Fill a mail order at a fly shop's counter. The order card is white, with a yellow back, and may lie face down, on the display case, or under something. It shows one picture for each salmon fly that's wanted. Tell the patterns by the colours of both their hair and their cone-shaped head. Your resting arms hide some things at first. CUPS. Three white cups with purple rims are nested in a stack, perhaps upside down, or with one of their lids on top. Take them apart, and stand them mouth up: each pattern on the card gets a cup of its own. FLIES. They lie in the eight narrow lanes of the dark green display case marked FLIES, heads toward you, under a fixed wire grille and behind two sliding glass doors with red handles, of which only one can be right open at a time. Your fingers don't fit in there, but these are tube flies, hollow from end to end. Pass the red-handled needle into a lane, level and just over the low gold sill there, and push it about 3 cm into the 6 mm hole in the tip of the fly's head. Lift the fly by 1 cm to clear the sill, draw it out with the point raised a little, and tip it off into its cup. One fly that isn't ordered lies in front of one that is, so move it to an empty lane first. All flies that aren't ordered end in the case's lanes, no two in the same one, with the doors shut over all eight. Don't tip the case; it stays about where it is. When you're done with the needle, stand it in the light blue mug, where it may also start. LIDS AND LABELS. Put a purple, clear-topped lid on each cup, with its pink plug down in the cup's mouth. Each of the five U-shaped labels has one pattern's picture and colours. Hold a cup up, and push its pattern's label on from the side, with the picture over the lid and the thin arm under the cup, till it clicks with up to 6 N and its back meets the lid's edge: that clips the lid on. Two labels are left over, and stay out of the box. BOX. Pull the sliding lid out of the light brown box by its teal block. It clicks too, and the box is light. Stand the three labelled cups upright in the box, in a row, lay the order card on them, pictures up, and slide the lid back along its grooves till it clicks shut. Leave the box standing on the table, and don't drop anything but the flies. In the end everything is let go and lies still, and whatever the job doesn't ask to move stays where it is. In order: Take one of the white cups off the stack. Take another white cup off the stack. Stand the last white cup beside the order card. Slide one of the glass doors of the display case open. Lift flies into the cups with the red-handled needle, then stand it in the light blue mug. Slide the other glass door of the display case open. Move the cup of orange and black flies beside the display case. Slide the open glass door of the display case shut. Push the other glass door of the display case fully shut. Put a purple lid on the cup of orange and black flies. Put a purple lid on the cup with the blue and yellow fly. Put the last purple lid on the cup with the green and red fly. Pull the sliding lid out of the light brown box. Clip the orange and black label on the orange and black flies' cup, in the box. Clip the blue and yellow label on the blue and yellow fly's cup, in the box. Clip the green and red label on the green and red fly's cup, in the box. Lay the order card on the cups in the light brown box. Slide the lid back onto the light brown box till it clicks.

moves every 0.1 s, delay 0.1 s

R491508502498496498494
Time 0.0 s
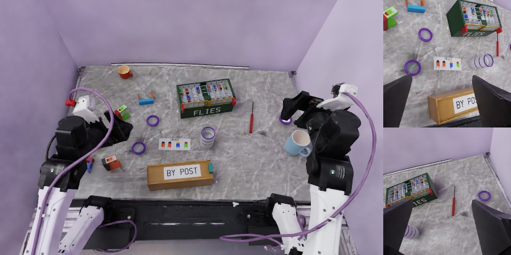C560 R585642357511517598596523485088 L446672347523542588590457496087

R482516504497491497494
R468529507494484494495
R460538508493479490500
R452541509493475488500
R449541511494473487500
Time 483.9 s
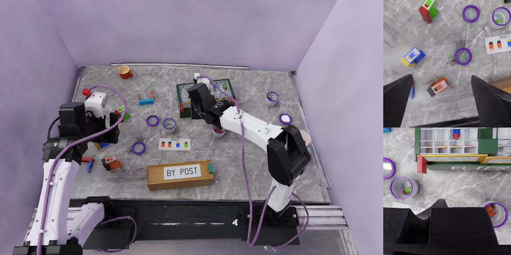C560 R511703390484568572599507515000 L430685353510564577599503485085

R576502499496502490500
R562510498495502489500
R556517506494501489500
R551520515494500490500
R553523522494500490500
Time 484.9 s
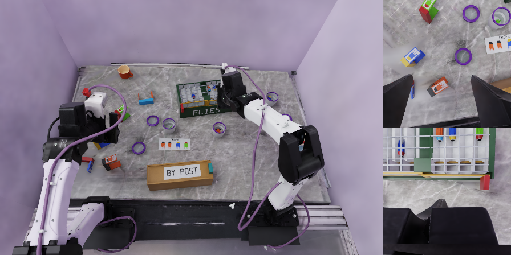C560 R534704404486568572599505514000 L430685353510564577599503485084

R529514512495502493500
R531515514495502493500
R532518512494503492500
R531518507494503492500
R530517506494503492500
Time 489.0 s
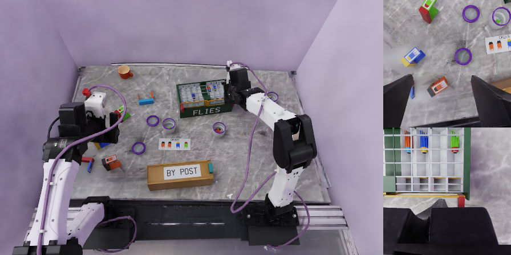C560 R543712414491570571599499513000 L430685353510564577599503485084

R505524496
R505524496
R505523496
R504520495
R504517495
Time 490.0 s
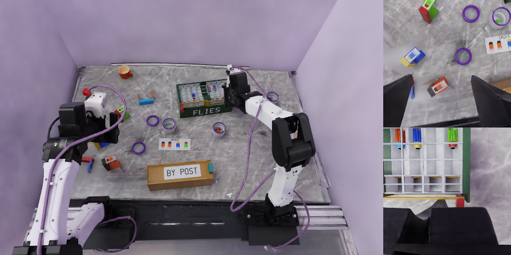C560 R545718413492571570599499512000 L430685353510564577599503485084

R499504497
R499501499
hold
hold
R503499500
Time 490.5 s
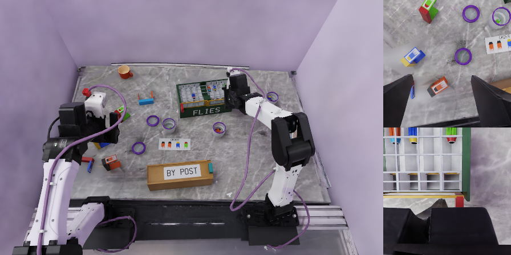C560 R545720413492571569599499513000 L430685353510564577599503485084

R506499500
R508499501
R509499501
R509498501
R508498501
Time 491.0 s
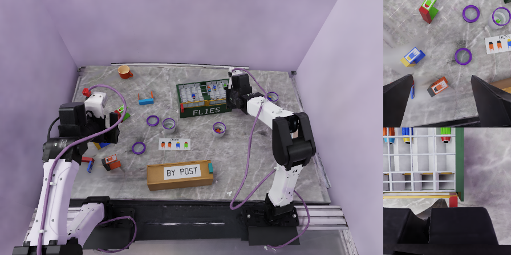C560 R547720413492572569599500512000 L430685353510564577599503485084

R506497501
R505497501
R504497501
R503497500
R504497500
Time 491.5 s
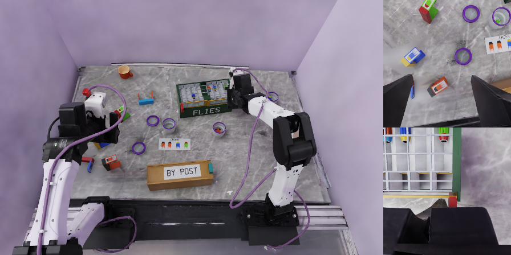C560 R547720413490572569599501513000 L430685353510564577599503485084

R503497500
R503496501
R503496501
R503496501
R503497501
R503496501
R503496501
R503497501
R503497501
R503497500
R503497500
R503497500
R503497500
R503497500
R502498500
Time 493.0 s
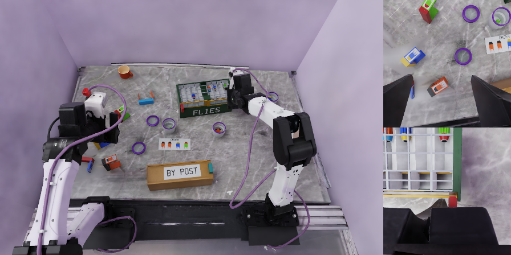C560 R547720413490572569599500514000 L430685353510564577599503485084

R502499501
R502500501
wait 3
R497499495 L500501492
R491498490501500500500 L499501484
R492491483 L499502472
R492485477 L499506461497500500500
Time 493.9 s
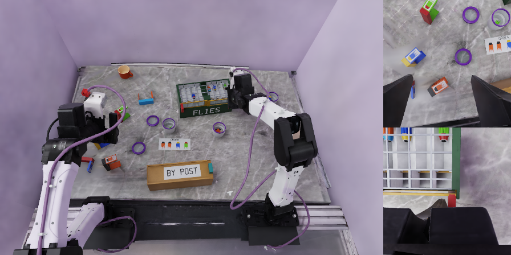C560 R548719412491571569599499513000 L430682351509561579599504486084

R484481470500497500540 L500512459495501500500
R475481462499494500540 L500517460492501500500
R476490466497494500540 L501519470492502500500
R465499463495490501540 L502519481492502501500
R457507462494487501539 L502519489492503501500
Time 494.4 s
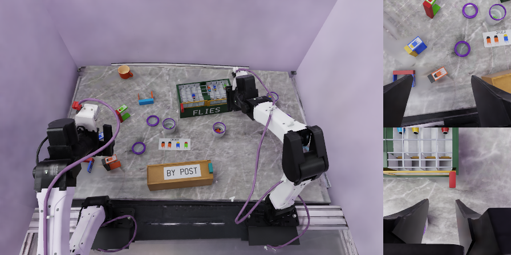C560 R548709404493568573599497513047 L429680340508558581599504487084

R451512456493485501527 L502516492493503501500
R456511462494486501500 L501515494494502501500
R457506464495486502500 L502514494494502501500
R458504464496486502500 L501512495495502501500
R453506457495485502500 L500508497497501501500
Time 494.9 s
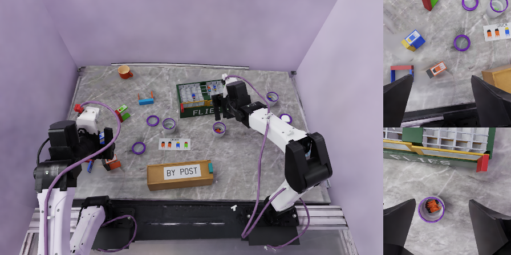C560 R538709394486570570597496524080 L429683338508562578599504486084

R458507462495486502500 L500504499
R458507462495486501500
R459507462495487501500
R453508456494485501500
R459508461494487501500
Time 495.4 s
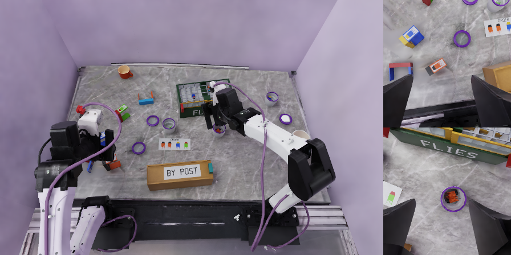C560 R525708382476571566592495539080 L429685337509564577599504485084

R459509464494487501500
R457511466494488501500
R449512463494486501500
R455511468494488502500
R453513474494488501500
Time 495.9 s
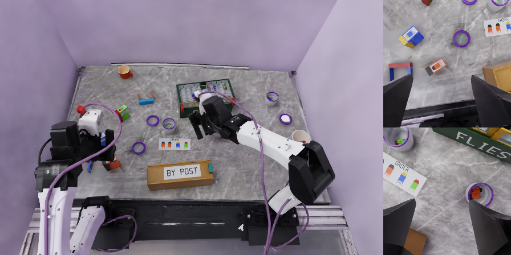C560 R514708373469572562586494550080 L430685337509564577599504485084

R450515480494489501500
R440516479494487501500
R447513480495488502500
R447513482495489502500
R446513486495489502500
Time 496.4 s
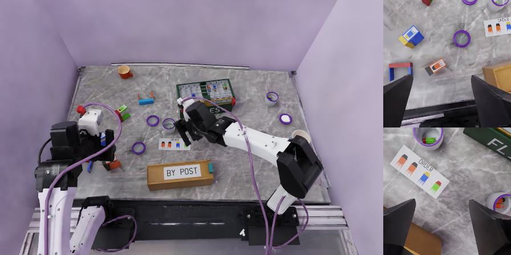C560 R501711368464574557580493559080 L430685337509564577599504485084

R436514487495488503500
R445515484495489502500
R447516482495489502500
R445515482495488502500
R436515483495487502500
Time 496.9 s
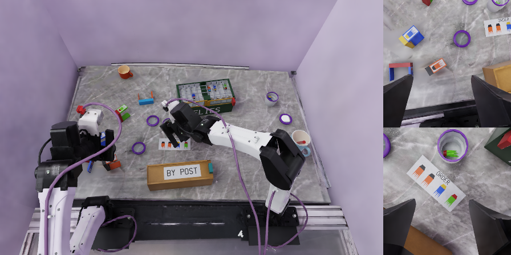C560 R488714369460574554576493565080 L430685337509564577599504485084

R445516481495488502500
R447520478494487501500
R448521476493486500500
R440520478494484501500
R435522475494483500500
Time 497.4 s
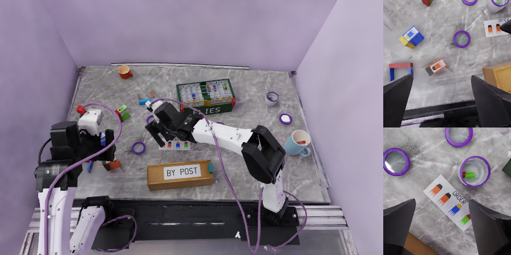C560 R471716370456573551571494570080 L430685338509563577599504485084

R440524471493483499500
R450522471493485499500
R456521471493486499500
R462520472493487499500
R462519473493487500500
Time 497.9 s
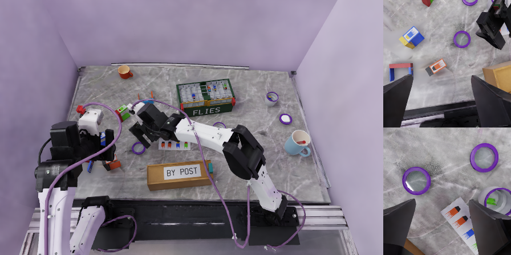C560 R458719370452574547564493576080 L430685338509563577599504485084

R469519471493488500500
R472520470493489499500
R473519470493489499500
R471517471493489500500
R472519471493489500500
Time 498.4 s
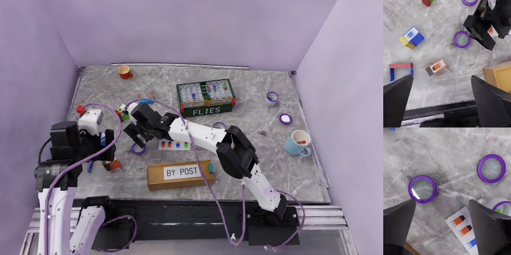C560 R452720370450574545561493579080 L430685338509563577599504485084

R476519470493490499500
R476519470493490499500
R475518470493490500500
R474518470493490500500
R477518470494491500500
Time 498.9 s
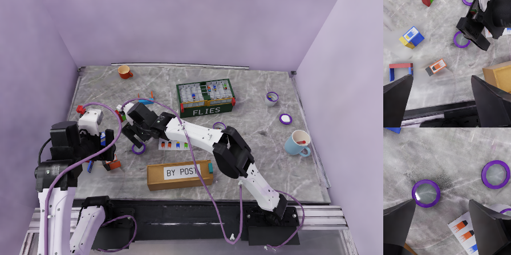C560 R449720370449575543559494580080 L430685338509563577599504485084

R479518471494491500500
R482518470494491500500
R482517471494491500500
R482517472494492500500
R482517472493492500500
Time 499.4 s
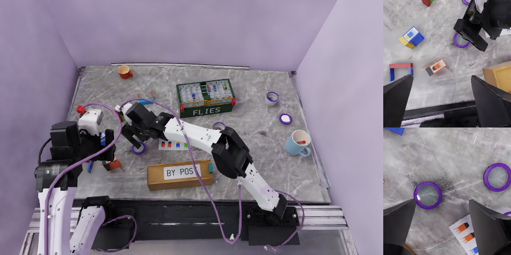C560 R448721369449575543559494581080 L430685338509563577599504485084

R484516474494493500500
R489510481495495500500
R496503491497498501500
R499497500
R500496505
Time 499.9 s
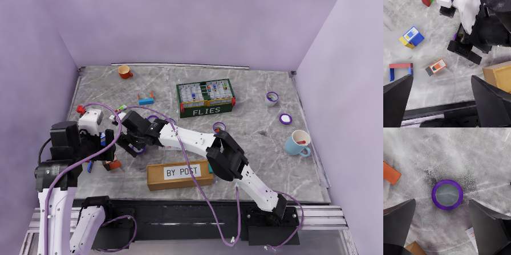C560 R444726361447577534552498586080 L430685338509563577599504485084

R501496505
R501496505
R500496503
R500496502
R500496502
R500496502
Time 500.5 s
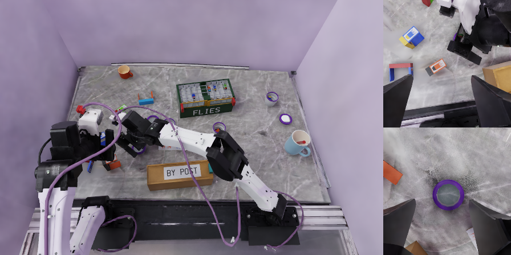C560 R444726361447577534552498585080 L430685338509563577599504485084

R500497502
R500497502
R500497502
R500497502
R500497502
R500497501
R501498501
R500498501
R502506504500494500500
R504515506500488500500
R504523506500485499500
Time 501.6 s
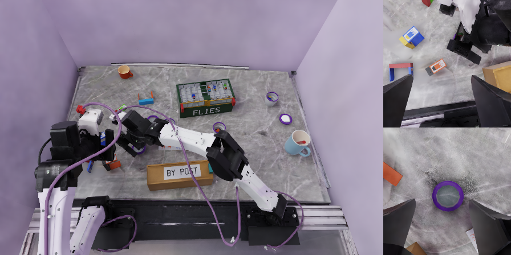C560 R443726362445577534551499586080 L430685338509563577599504485084

R505529502500483498500
R503532497500483498500
R500531492499485498500
R500533491499489497500
R501532492498492497500
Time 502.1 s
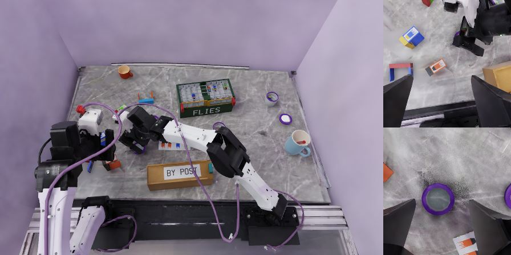C560 R444728365440575528540498592080 L430685338509563577599504485084

R502535493498494496500
R504539492497495495500
R504538493497496495500
R505539493497496495500
R505538493497496495500
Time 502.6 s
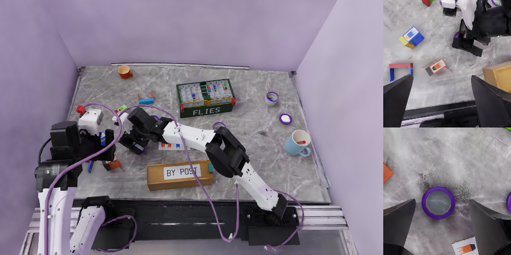C560 R443730365438574527537497593080 L430685338509563577599504485084

R505535493497497495500
R505533493497497495500
R506531493497497495500
R506530492497497495500
R506530492497497495500
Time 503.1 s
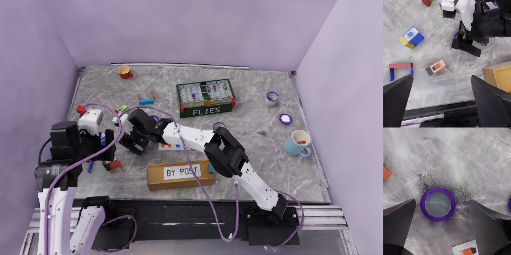C560 R443732365438573527537497593080 L430685338509563577599504485084

R506530492497497495500
R506527493497497495500
R504519494497497496500
R501507496
R500499498
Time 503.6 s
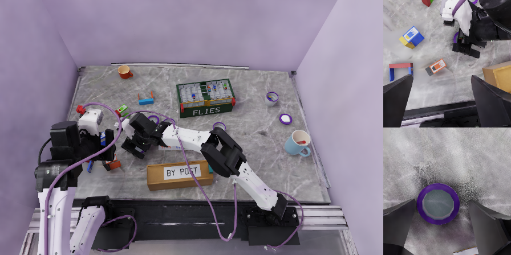C560 R445739363440577524535498594080 L430685338509563577599504485084

hold
hold
hold
R501499499500500499460
R501500499500501499460
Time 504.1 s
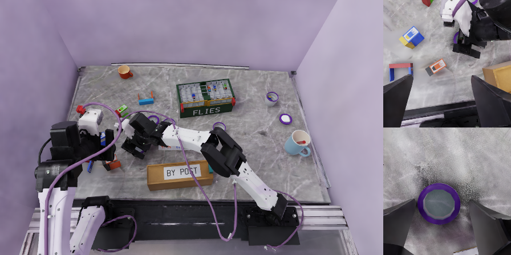C560 R445739363440577523534498594071 L430685338509563577599504485084

R500499500500501500460
R500500500500501500460
R501500501500501500460
R501500500500501500460
hold
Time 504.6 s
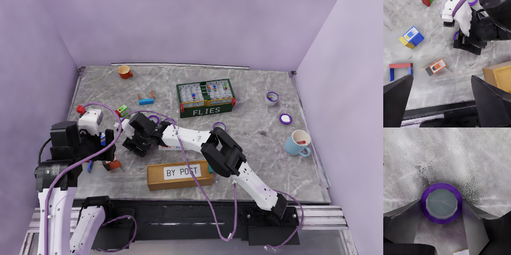C560 R445739363440577523534498594059 L430685338509563577599504485084

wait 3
R501487500
R501475500
R504462501
R507450502
R512445506502503503490
R517440510503504505490
R526440516505505507490
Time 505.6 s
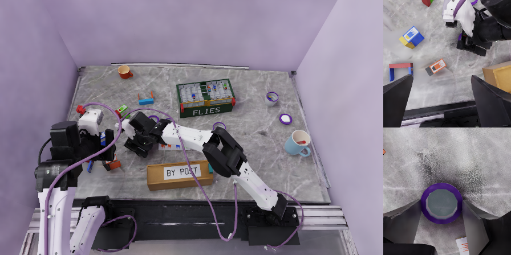C560 R449736361445581520534499594059 L430685338509563577599504485084

R536448518504506506490
R528463514504505505490
R526468515504505506490
R527469513504504506490
R531467513504504506490
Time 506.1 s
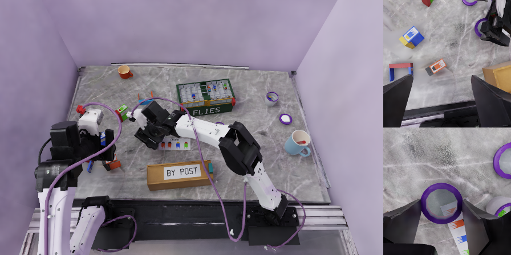C560 R462727365447581524541499591059 L430685338509563577599504485084

R534460517505505507490
R533456520507505509490
R535458518506504508490
R522466513506501508490
R522470512506501507490
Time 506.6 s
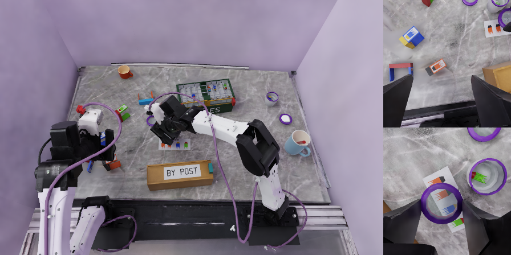C560 R479721370450581529550499587059 L430685338509563577599504485084

R526475511505501506490
R535476511505501506490
R525474512505501507490
R526474514506501507490
R525477513507500507490
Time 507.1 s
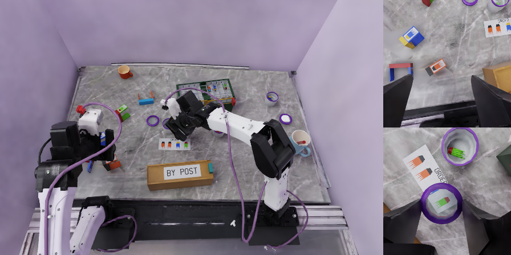C560 R493719374452581533556499583059 L430685338509563577599504485084

R534482511506501506490
R525482510506500506490
R525481514506501506490
R525483514507500506490
R533487513506501506490
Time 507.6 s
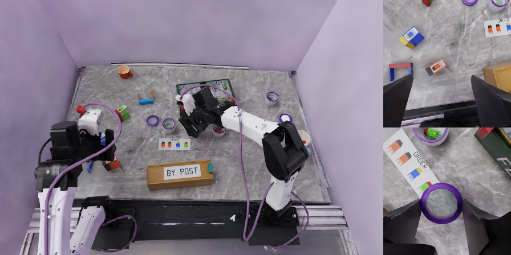C560 R505719376453581535559500580059 L430685338509563577599504485084

R526487511506500505490
R526485513507500506490
R524485513508499506490
R528488512507500506490
R520487511507499505490
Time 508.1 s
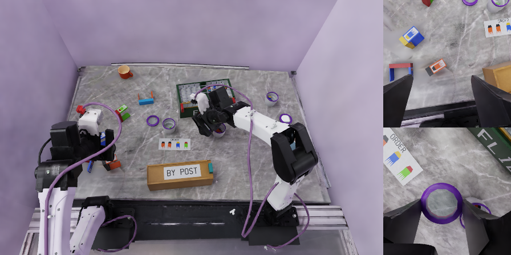C560 R520721379456582537564500577059 L430685338509563577599504485084

R516486512508499505490
R511486510507497505490
R512486508507498505490
R512486509507498505490
R509486508507498504490
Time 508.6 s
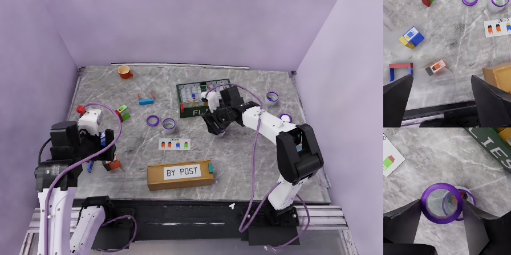C560 R527722382456581539567500575059 L430685338509563577599504485084

R505486507507497504490
R503486507507497504490
R504486506507498505490
R505486506507498505490
R505485507507498504490
